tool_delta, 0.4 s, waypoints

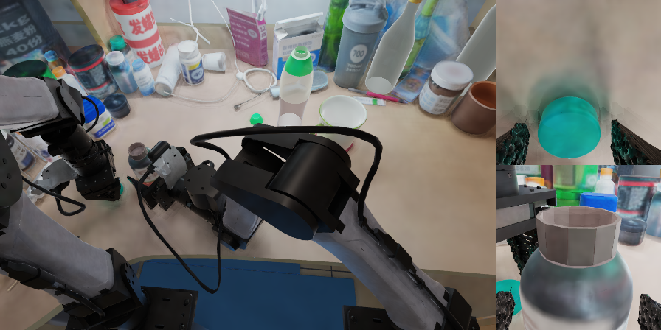R -232 507 336, -83 2 55, 55 0 83, 83. L -313 536 305, -1 100 1, -42 -1 91, 57. Camera 557, -3 84 55, 100 4 0

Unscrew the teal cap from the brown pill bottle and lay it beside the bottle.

R513501477500488500501 L504500464500500501499
